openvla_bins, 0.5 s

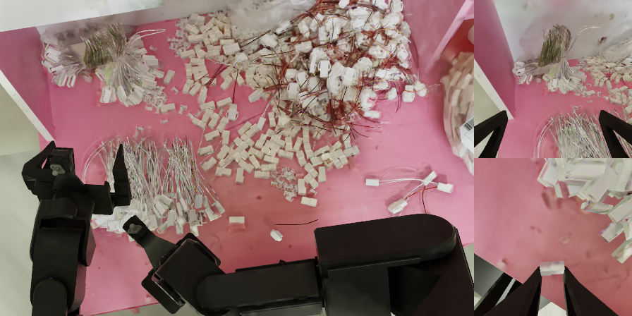R -93 179 1036, -16 18 97, 67 -70 24, 23. L -223 -10 992, 5 -78 63, 100 5 -2, 99. Camera 1053, 0 -33 -95

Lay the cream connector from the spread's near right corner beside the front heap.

128 127 128 129 129 128 55 128 128 128 128 128 128 252
